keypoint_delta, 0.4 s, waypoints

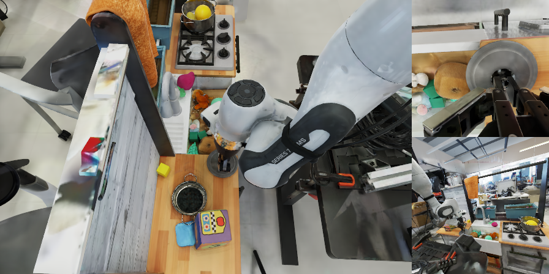R 47 749 300, -8 100 0, -8 -1 -100, 13. Camera 775, 0 89 45, 100 0 0

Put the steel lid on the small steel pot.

R481440475503500489499500516
